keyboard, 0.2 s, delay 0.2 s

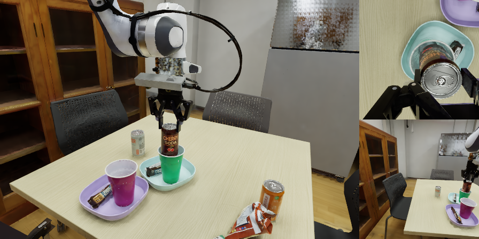R -25 271 625, 0 100 -1, -93 0 37, 57. Camera 481, 1 36 93, 100 -2 0

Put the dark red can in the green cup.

> f16 x40
